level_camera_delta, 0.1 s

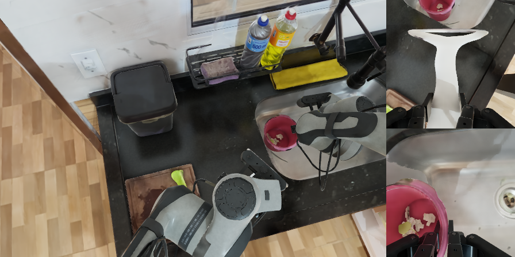R 392 1035 434, -20 95 23, 96 14 23, 13. L 135 828 153, 20 96 20, 70 0 -71, 41. Camera 1033, 0 92 39, 100 0 0

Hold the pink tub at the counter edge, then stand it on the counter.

R502449498500500500488 L500500500500500500461
